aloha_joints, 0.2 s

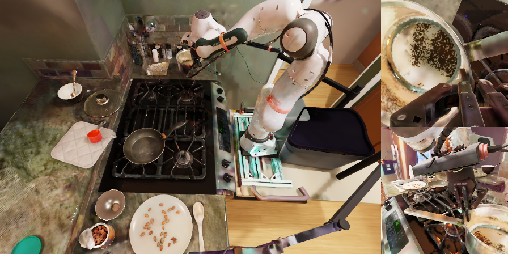R joints -9 -14 -34 -136 -20 136 -54, 365 -378 166, 9 -23 -97, -39 89 -24, 7. Camera 335 584 878, 3 -57 -82, -100 -6 0
[-0.155, -0.250, -0.600, -2.374, -0.342, 2.379, -0.950, 0.08]

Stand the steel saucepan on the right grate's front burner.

[-0.162, -0.388, -0.511, -2.491, -0.406, 2.352, -0.824, 0.01]
